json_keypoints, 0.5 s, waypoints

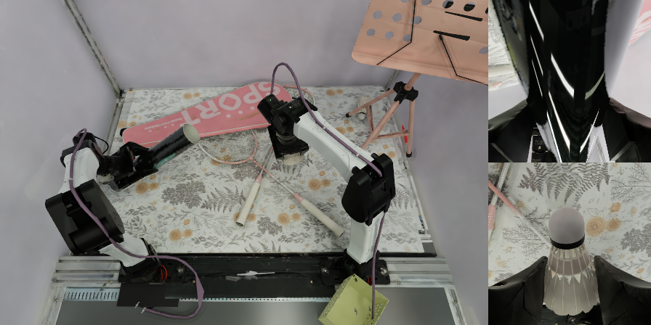R 325 -123 159, 35 -14 -93, 17 -96 21, 47. L 312 330 136, 42 -47 -77, 90 35 27, 66. Camera -175 -1 955, 51 3 -86, 1 -100 -3
{"right": {"points": [282.8, -105.7, 270.6, 318.7, -90.6, 152.2, 330.4, -155.3, 166.6]}, "left": {"points": [261.5, 386.6, 228.7, 350.3, 345.2, 147.3, 273.4, 314.7, 124.2]}}

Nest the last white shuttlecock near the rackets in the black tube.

{"right": {"points": [263.9, -53.3, 301.4, 325.1, -51.4, 195.4, 352.1, -81.9, 221.6]}, "left": {"points": [261.5, 386.4, 228.9, 332.0, 337.9, 141.8, 291.7, 321.9, 129.7]}}
